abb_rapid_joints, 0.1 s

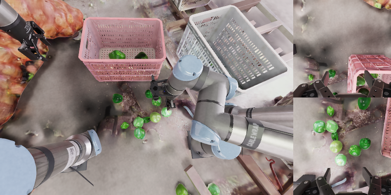R joints -24 -69 -130 -70 91 -27, 247 -147 303, -1 1 -100, 100 4 -1, 75. L joints -70 -85 -100 -86 86 -70, 470 400 422, 0 -7 -100, 100 0 0, 84. Camera 70 4 905, 31 -8 -95, -8 -99 6
T_ROB_R: MoveAbsJ [-24.2,-69.0,-130.5,-70.4,91.1,-26.8], vmax, fine, tool0;
T_ROB_R: g_MoveTo 75.2;
T_ROB_L: MoveAbsJ [-69.6,-84.8,-100.2,-86.4,86.4,-70.0], vmax, fine, tool0;
T_ROB_L: g_MoveTo 84.2;

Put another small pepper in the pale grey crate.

T_ROB_R: MoveAbsJ [-13.7,-79.3,-137.8,-53.1,90.5,-17.8], vmax, fine, tool0;
T_ROB_R: g_MoveTo 75.6;
T_ROB_L: g_MoveTo 84.1;
